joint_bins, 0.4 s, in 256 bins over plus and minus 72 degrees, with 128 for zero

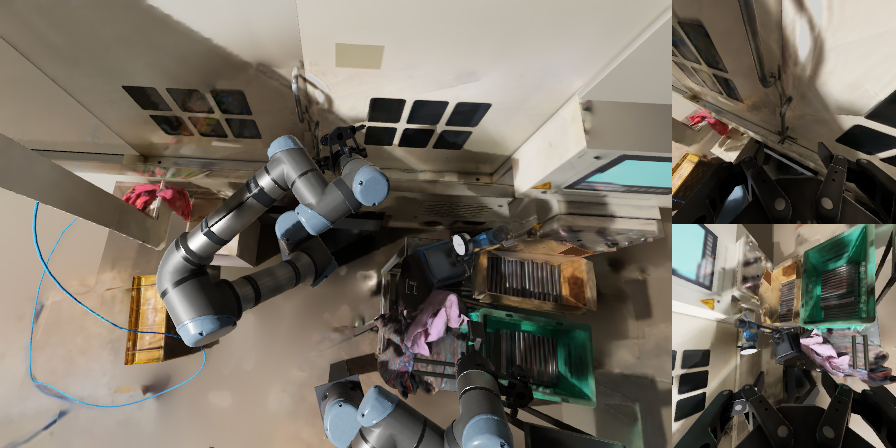R joints -49 -53 -118 -64 93 65, 360 -157 416, 40 40 -82, -29 -80 -53, 88. L joints -72 -45 -113 -102 133 -76, 169 409 450, -9 69 -72, 99 12 0, 83. Camera 57 -24 1258, 8 27 -96, 96 -28 0

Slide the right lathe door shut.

128 128 128 128 128 128 255 128 128 128 128 128 127 255
